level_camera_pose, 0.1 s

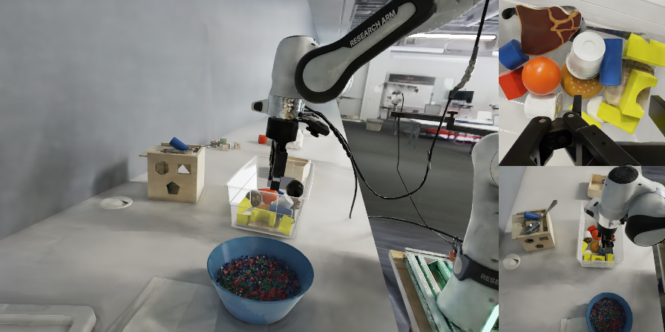R 82 251 700, -5 100 1, -1 0 -100, 67. Camera 359, 2 29 96, 100 -8 0
R521563425495600501499500400067

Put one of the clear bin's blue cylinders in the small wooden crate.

R520571424495600500500500400038
